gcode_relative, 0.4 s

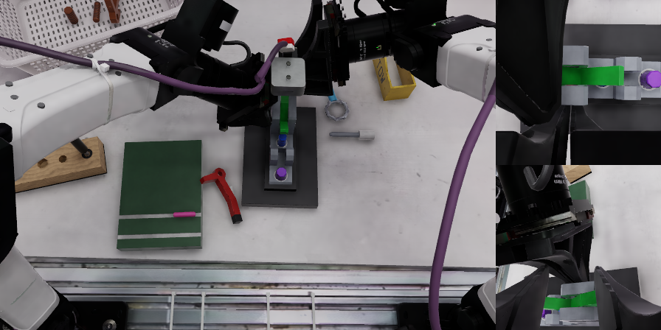R 333 -26 165, -8 98 -19, 91 -1 -42, 38. L 306 -6 87, -1 -77 -64, -100 1 0, 5. Camera -3 17 690, 36 1 -93, 1 -100 -1

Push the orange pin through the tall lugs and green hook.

T1 G91 G1 X2.0 Y-7.9 Z1.7 A0.0 B0.2 C-0.4 S38.2
T2 G91 G1 X-0.4 Y-1.1 Z0.8 A-0.1 B-0.1 C0.0 S3.6
